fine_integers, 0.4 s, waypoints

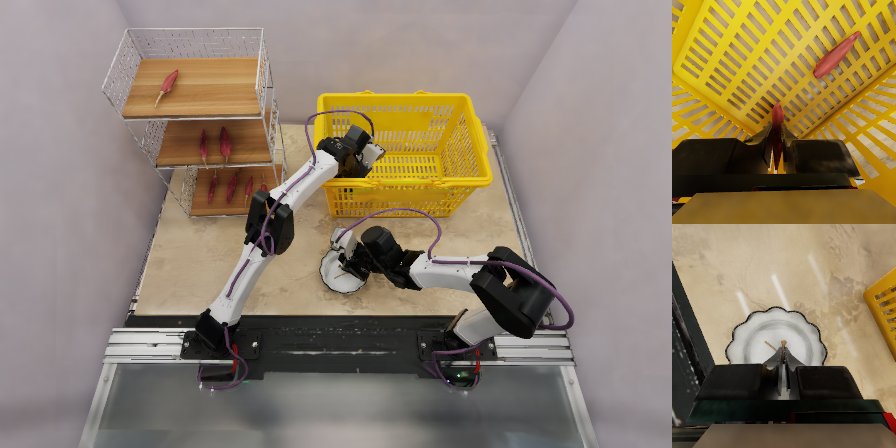R 208 -14 37, 30 71 -63, 92 -38 0, 5. L 459 -36 54, 31 -30 -90, -70 -71 0, 12. Camera -162 17 957, 48 -1 -88, 0 -100 1
20784,-1429,3667,-20580,-13773,-9818,461,45892,-3597,5431,26900,-11102,6189,1204

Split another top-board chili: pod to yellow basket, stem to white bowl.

20784,-1429,3667,-20580,-13773,-9818,272,45739,-3820,5480,26848,-11121,6208,1026
